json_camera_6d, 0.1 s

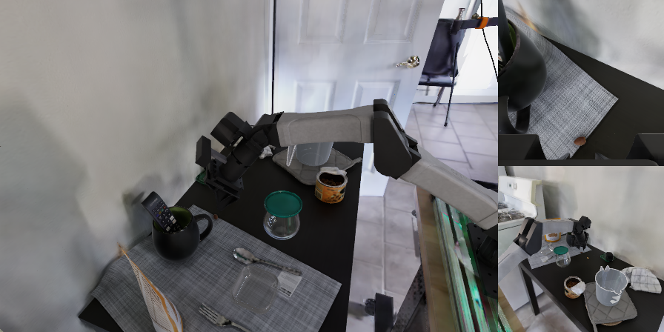R -72 99 751, -62 68 39, -12 -57 82, 29. Camera 558, -3 -82 -57
{"arm": {"position": [-0.072, 0.099, 0.751], "rotation": [-0.775, -0.461, -0.431, -0.116, -0.567, 0.815], "gripper": 0.029}}

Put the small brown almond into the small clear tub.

{"arm": {"position": [-0.079, 0.110, 0.758], "rotation": [-0.776, -0.462, -0.429, -0.113, -0.567, 0.816], "gripper": 0.029}}
